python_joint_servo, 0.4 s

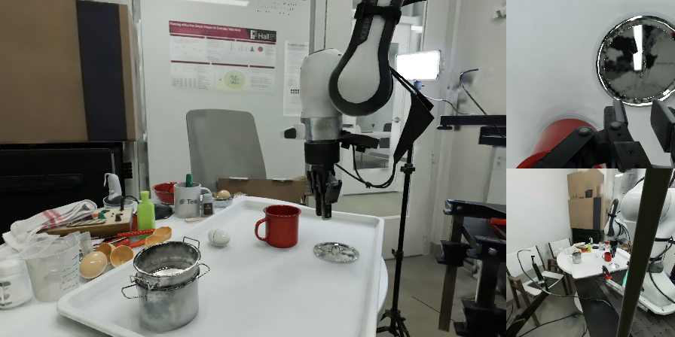R joints -21 31 0 -137 -19 165 -38, 443 -152 96, -7 -5 -100, -58 81 0, 26. Camera 330 511 309, 39 -90 -17, -92 -40 0
arm.servo_j([-0.362, 0.532, 0.004, -2.388, -0.325, 2.886, -0.659])
arm.gripper.move(0.026)

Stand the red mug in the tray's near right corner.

arm.servo_j([-0.049, 0.689, -0.035, -1.838, -0.411, 2.148, -0.479])
arm.gripper.move(0.040)
